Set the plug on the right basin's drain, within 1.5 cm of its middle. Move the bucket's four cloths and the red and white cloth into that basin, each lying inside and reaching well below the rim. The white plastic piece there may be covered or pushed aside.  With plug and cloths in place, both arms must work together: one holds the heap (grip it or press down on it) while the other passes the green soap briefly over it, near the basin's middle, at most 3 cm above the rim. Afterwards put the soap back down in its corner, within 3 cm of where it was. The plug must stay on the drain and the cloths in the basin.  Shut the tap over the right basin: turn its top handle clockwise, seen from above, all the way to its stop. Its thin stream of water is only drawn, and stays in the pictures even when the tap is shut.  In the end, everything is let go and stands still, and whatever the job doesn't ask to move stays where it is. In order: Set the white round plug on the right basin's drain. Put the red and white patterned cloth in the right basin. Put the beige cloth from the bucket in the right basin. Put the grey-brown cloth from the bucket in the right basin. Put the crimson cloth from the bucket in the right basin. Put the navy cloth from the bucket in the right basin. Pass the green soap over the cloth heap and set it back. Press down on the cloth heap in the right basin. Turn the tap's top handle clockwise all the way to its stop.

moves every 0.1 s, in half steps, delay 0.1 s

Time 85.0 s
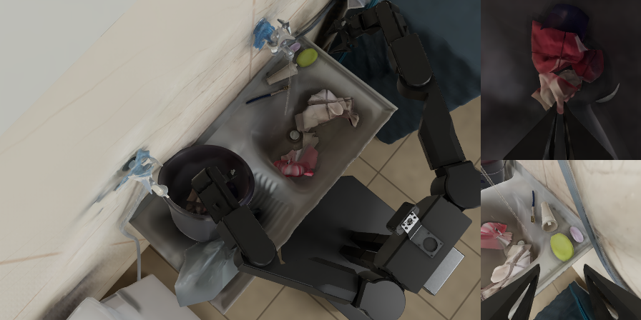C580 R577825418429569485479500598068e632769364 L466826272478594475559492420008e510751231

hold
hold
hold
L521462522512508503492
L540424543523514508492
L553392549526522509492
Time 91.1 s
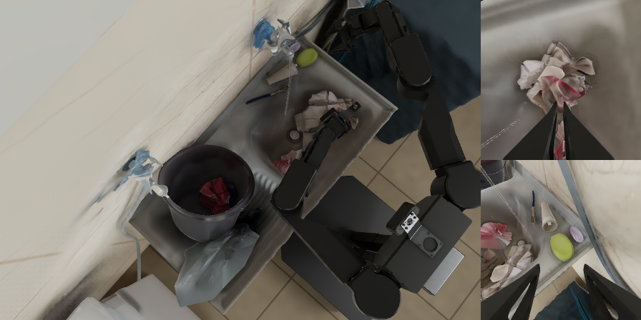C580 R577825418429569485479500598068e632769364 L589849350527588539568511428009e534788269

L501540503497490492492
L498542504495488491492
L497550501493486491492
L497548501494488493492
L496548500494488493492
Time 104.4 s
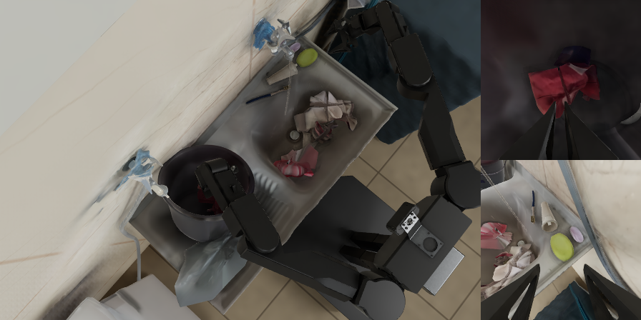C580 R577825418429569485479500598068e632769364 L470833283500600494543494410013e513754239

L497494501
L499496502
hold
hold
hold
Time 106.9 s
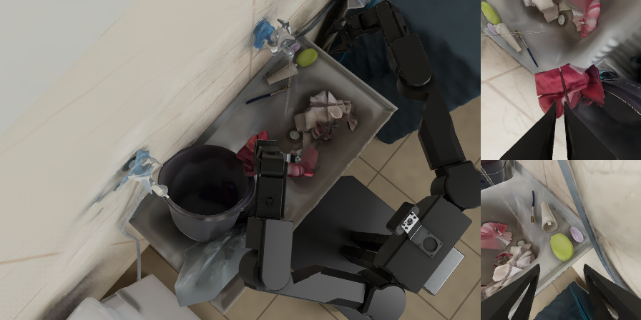C580 R577825418429569485479500598068e632769364 L515794310488591539493538408012e518729222

L561536526497512497490
L560532524497510497490
L565528530499508497490
L582536538499514497490
L565532526497512497490e504522541
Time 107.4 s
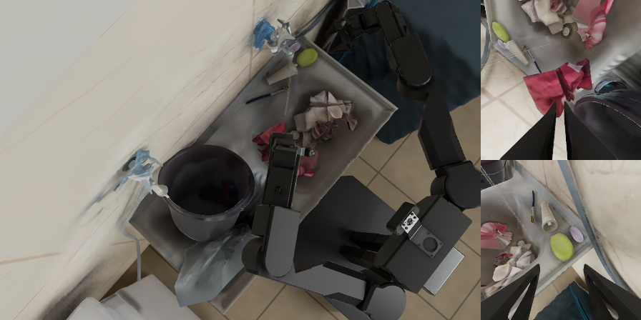C580 R577825418429569485479500598068e632769364 L529799318491590542487540409011e519730230

L560532522497510497490e503524538
L564530532500508496490
L584534537498512495490
L565530526497512497490
L558530523497510497490
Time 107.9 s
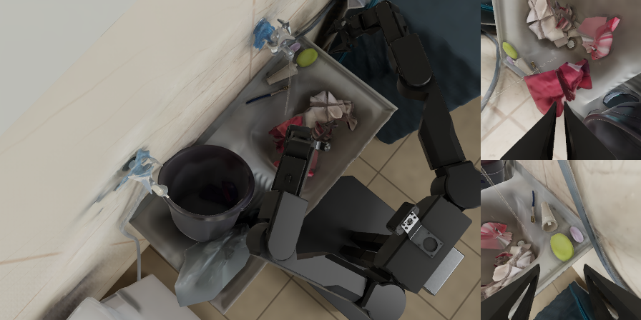C580 R577825418429569485479500598068e632769364 L540803324495590542483541410011e522733238

L562532529500508496490
L580538537500510496490
L563532525497508497490
L554538521496504494490e509534541
L554544526497498492490e508544543
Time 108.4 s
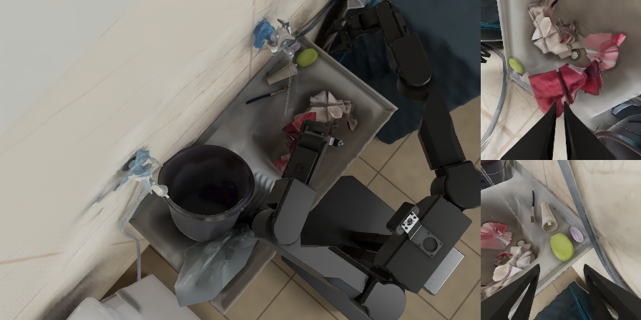C580 R577825418429569485479500598068e632769364 L553808330498590544479542412011e525737248

L572558531497500488490
L553542523497502492490
L540542519495496491490
L534554523496488489490
L546576524492488488490
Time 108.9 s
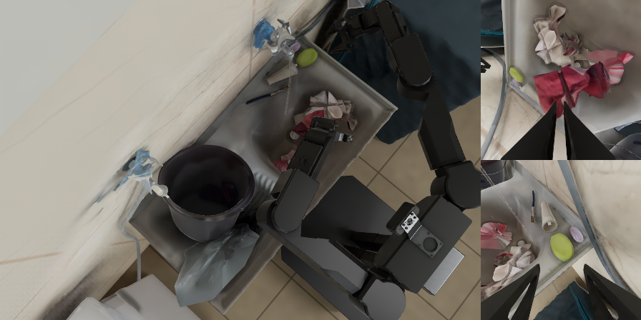C580 R577825418429569485479500598068e632769364 L564817336503590544487544411011e527744255

L541562511491494490490
L528560510491490490490
L521566511490482487490
L526582511488482486490e504578530
L531594505487482484490e503590528
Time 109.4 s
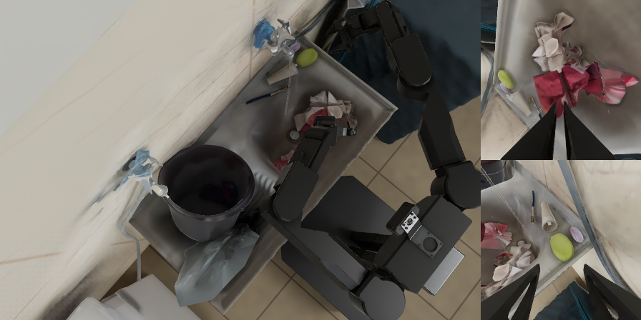C580 R577825418429569485479500598068e632769364 L569830338507592539499539408010e528754261

L530590506489478480490
L523568508491480485491
L521570507488480486491
L520572504488480486491
L519578502488482486491e510576511
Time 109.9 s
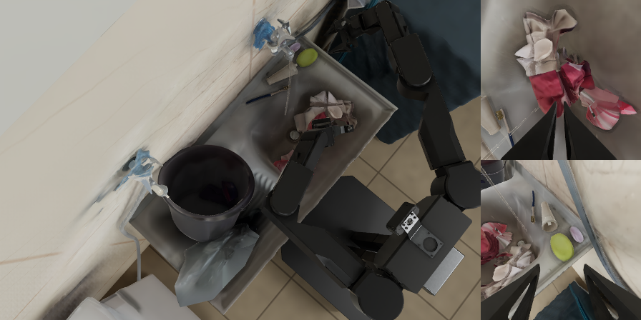C580 R577825418429569485479500598068e632769364 L573848339514593534524530408010e529771265

L518554499491492492490e508556506
L520540504495492491491
L520538504495492491491
L527548499493492491491
L530546496493494491491
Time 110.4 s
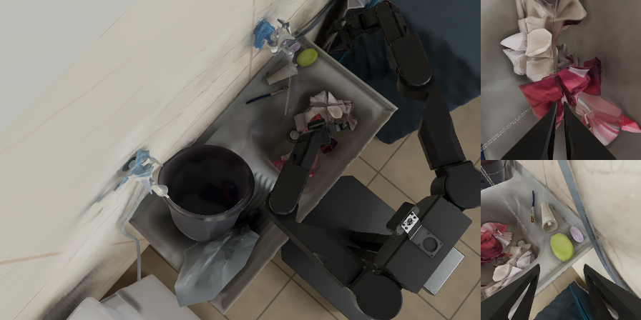C580 R577825418429569485479500598068e632769364 L572855340515593532534526409010e529779265

L531538494492498492491
L533536495494498493491
L535538495494498493491e514540508
L536540492492500492491
L539544491493500491491
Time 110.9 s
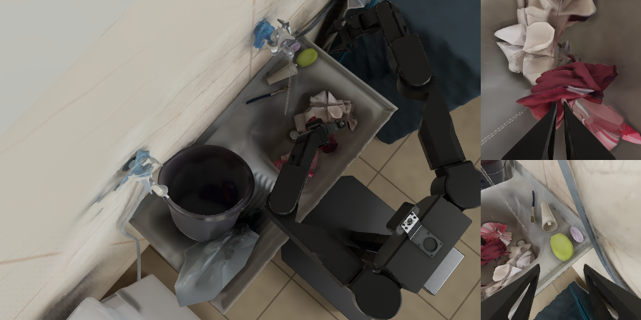C580 R577825418429569485479500598068e632769364 L572859341517593532541523412010e529784265

L540540489492502492491
L540536487493504495491
L542534488493506495491
L543534486493506495491
L543534486493506495491
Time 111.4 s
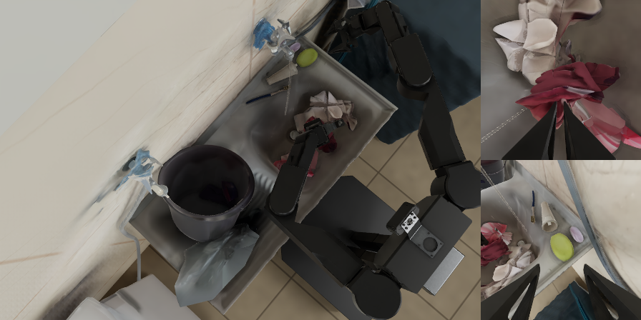C580 R577825418429569485479500598068e632769364 L571860342517593532543522412010e529785265

L543532486493506495491
L541532485493506495491
L541532485493506495491
L540532487493506495491
L540532487493506495491
L540532487495506496491
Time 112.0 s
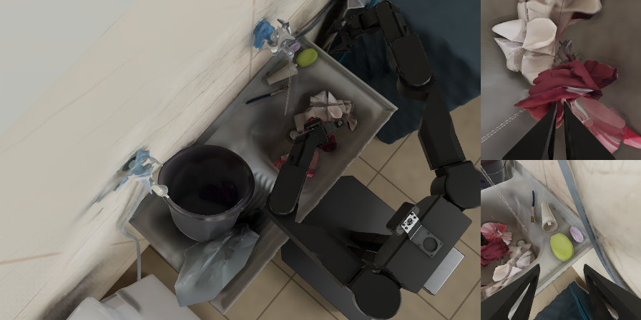C580 R577825418429569485479500598068e632769364 L572860341517593532543522412010e529785265

L542530488495506496491
L540530487493506495491
L540530487493506495491
L540530487495506496491
L520512494495506496540
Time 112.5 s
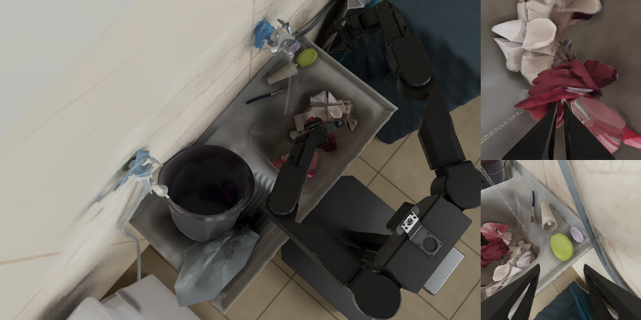C580 R577825418429569485479500598068e632769364 L572860341517593532543522412010e529784265

L500492500493506495540
L491460496504516502540
L485432489515528511540
L479416478518534514539
L471412477519532512525e460452457
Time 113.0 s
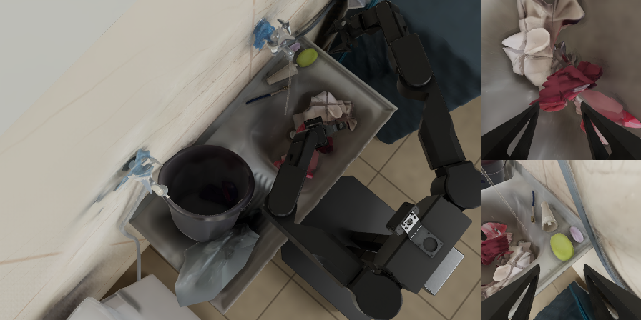C580 R577825418429569485479500598068e632769364 L568849339519592533525528407081e526777261

L467416470517532512509e459458449
L469412467516532509500
L444414458512524512500
L430416456509518510500
L430448456501508507500
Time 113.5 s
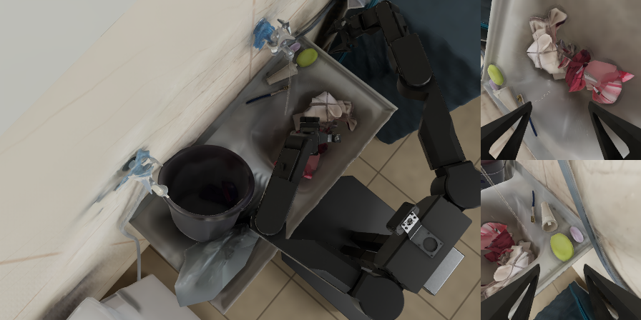C580 R577825418429569485479500598068e632769364 L555827330518590540498541409089e517764249

L440468463
L450478465496500500500
L463484475
L457480479497496503500e488498473
L449482471495498502500e487498470
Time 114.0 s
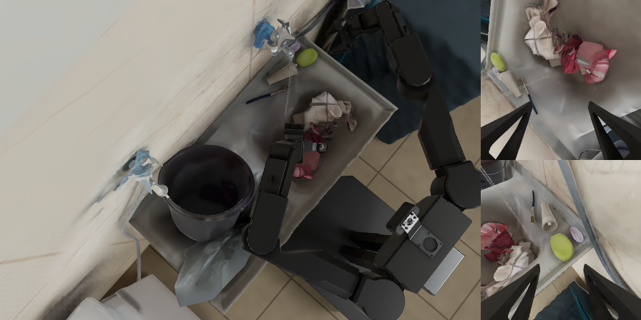C580 R577825418429569485479500598068e632769364 L544821323517591537497538408089e512757238

L434480471496494498500
L442488477496492500500
L442482483497490503500
L445480476495494502500
L428476471495492502500
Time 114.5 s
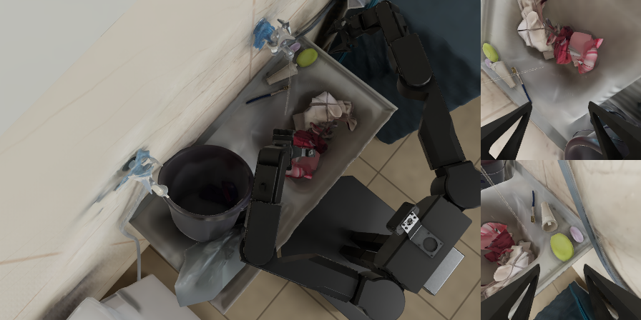C580 R577825418429569485479500598068e632769364 L532816315515593532497533406089e510754231

L442482479497492501500
L447484481498492499500e502468479
L444482474496494500500e504460480
L421478461491490507500
L439490474495490502500
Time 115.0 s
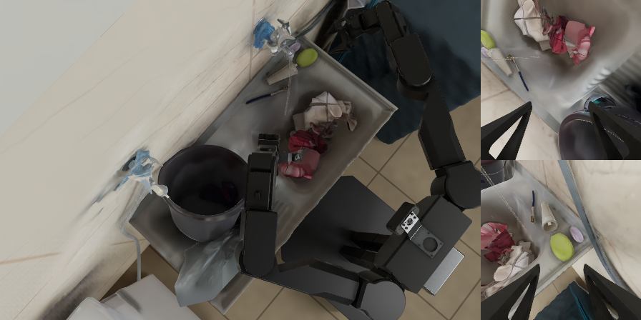C580 R577825418429569485479500598068e632769364 L520809309514594531499531405089e510748226

L447496477494492499500
L442492468492494499500e509464489
L430482465494488499500e514450487
L433486469492488508500
L443508471490486498500
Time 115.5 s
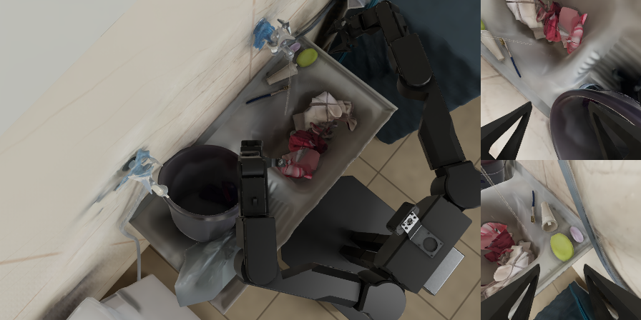C580 R577825418429569485479500598069e632769364 L507805302512595527504527404089e511741222

L439528465485484494500
L429532458483480493500e512484518
L450520474489486495500e514480519
L454530476486482498500
L465544485484480491500
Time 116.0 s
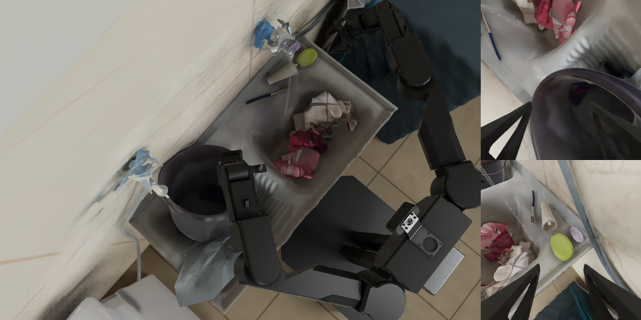C580 R577825418429569485479500598069e632769364 L493809293515597519518516403089e512739224

L469552486484482491500
L472574484481480489500
L477576483480478487500
L479566489482480490500
L481568488484482491500
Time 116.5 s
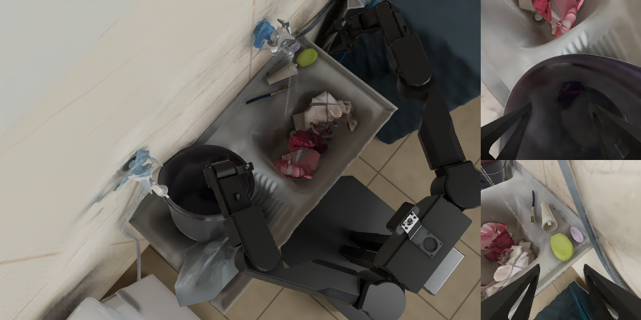C580 R577825418429569485479500598069e632769364 L488820289523597511534502406089e512745230

L480572487485480489500
L479580482482480490500
L489574484487488494500
L496556489492496499500
L501542494
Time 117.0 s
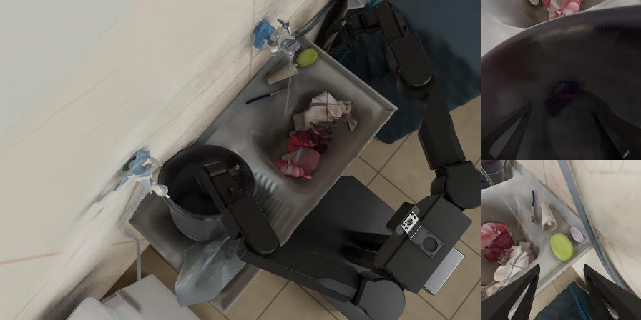C580 R577825418429569485479500598069e632769364 L484835285530595505545490411089e512755238

L501538494e493532497
L503536493496498498500e492532494
L509532500500496496500
L500526491
L498524490
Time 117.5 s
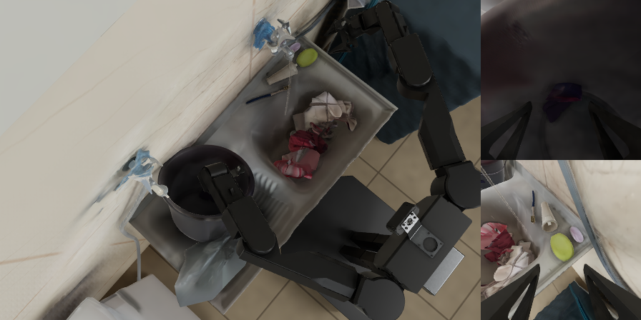C580 R577825418429569485479500598069e632769364 L485841285530596502545488411089e511760238

L498526488499494497500
L500528489499496497500
L500524491
L497516492
L498512495
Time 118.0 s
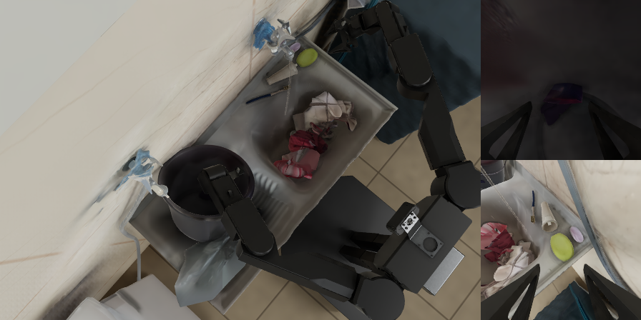C580 R577825418429569485479500598069e632769364 L485844284530595503546488412089e511762237

L498512495
L498512495
L499512493
L498510495
L499506497
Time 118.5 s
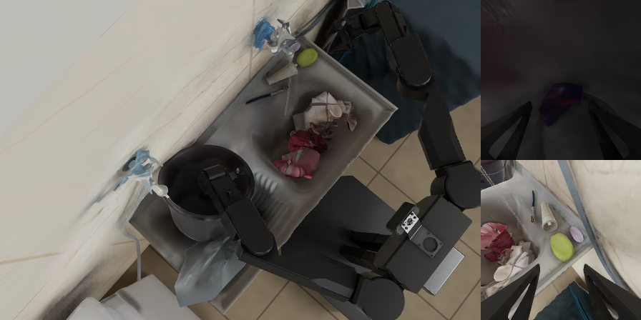C580 R577825418429569485479500598069e632769364 L485845283530595503546488412089e511762237

hold
hold
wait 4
L503506499
L503512497
L506516496
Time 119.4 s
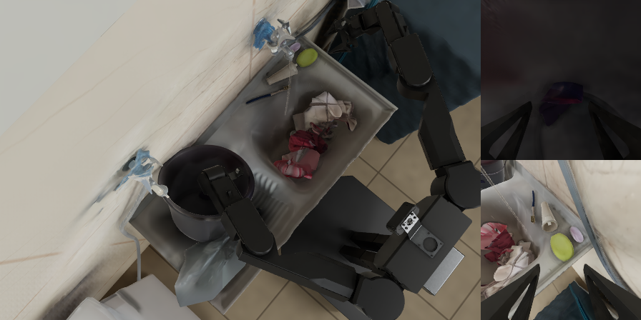C580 R577825418429569485479500598069e632769364 L484846283530595502547488412089e510763237

L506514496
L504512495
L504512495
L506514496
L507514494
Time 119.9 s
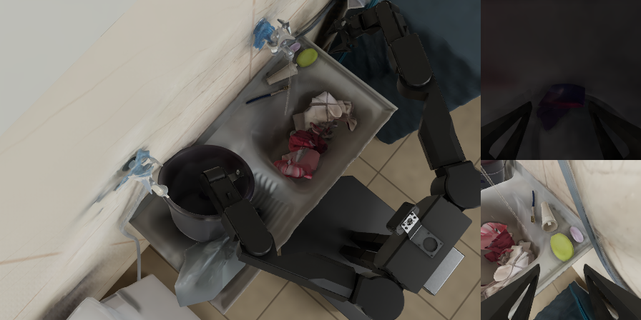C580 R577825418429569485479500598069e632769364 L484850282529596502547488412089e510766236

L507514494
L507514494e500502500
L508514497e501502503
L501514487
L505510498
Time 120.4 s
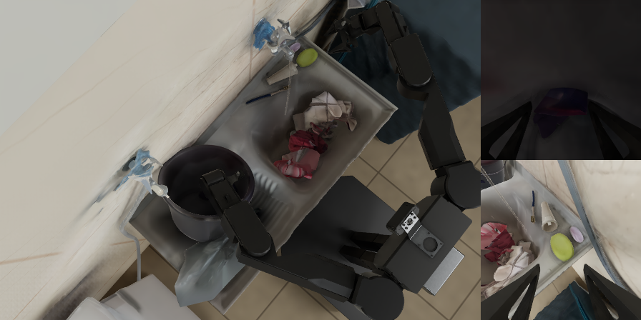C580 R577825418429569485479500598069e632769364 L485853281530595504548489413089e509767236

L508508497
L508504497
L507502499
L507502499
L508502497
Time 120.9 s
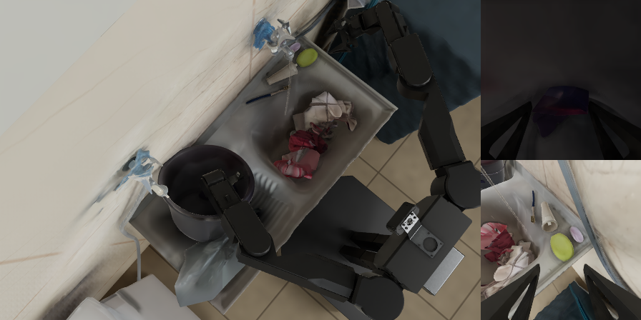C580 R577825418429569485479500598069e632769364 L485854281530595503548488413089e509768236

L507502499
L507502499
L505502498
L504502500
hold
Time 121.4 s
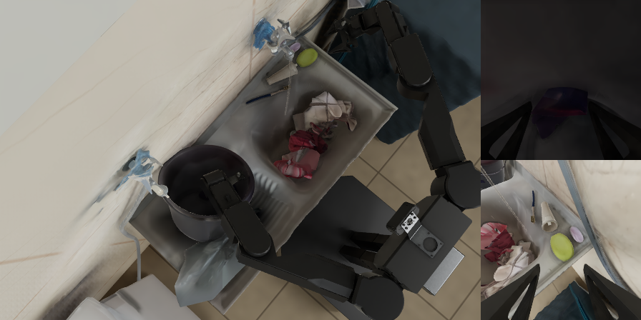C580 R577825418429569485479500598069e632769364 L485854281530595503547488413089e509767236

L503502499498500499460
L502502501498500499460
L502502501500500500460
L503506499500500500460
L503506499499500497460
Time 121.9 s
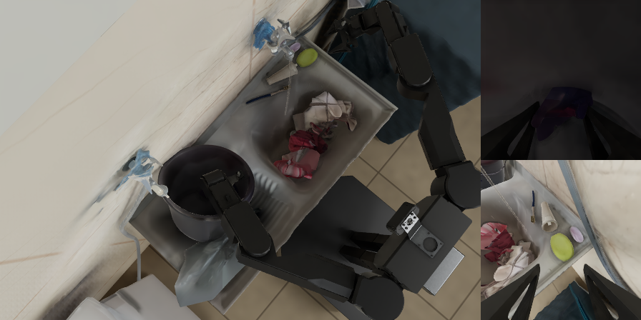C580 R577825418429569485479500598069e632769364 L485853281530595504547489413064e509767235

L503506497499500497460
L503508499498500499460
L500474509
L497440518
L491412526
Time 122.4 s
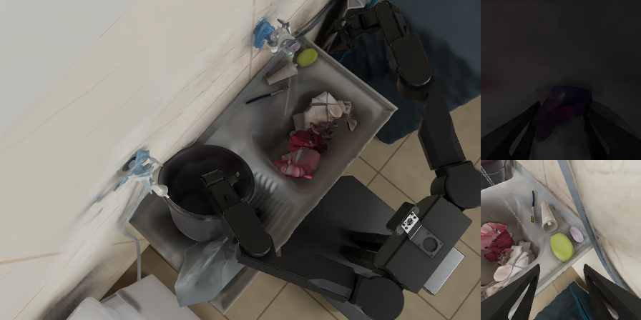C580 R577825418429569485479500598069e632769364 L485851281532594505548488413055e510766236

L495410537498504506460
L490442528499502508472
L484468517500500509490
L485486504
L489490504
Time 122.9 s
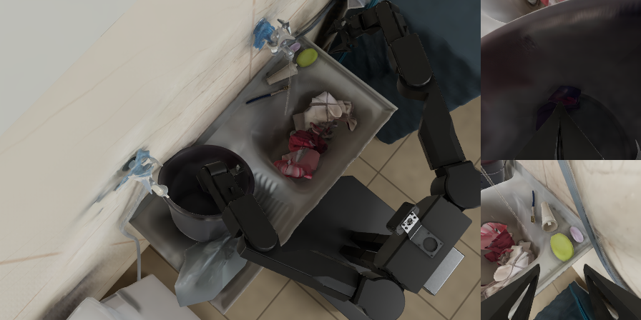C580 R577825418429569485479500598069e632769364 L486839285533594503546487412000e513758240

L491490507
L491490507
L492490508
L498494506
L500496504
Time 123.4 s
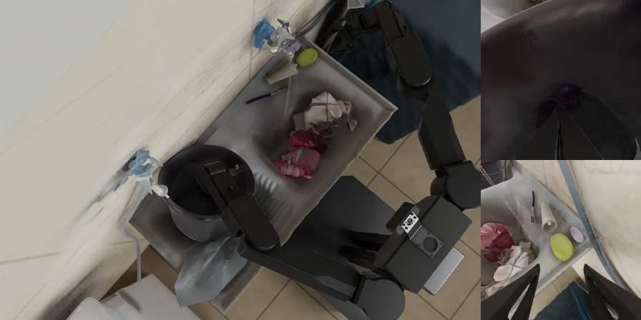C580 R577825418429569485479500598069e632769364 L485838285532595503547487413000e513758240

L498496504
L499496502
hold
hold
hold
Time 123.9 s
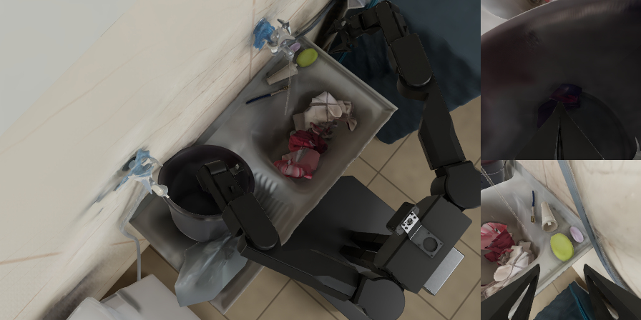C580 R577825418429569485479500598069e632769364 L484838285531595503547487413000e513758240

hold
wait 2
L501514494504500502540
L501526487506500502540
L509530484508500497540
L507530479502498494540
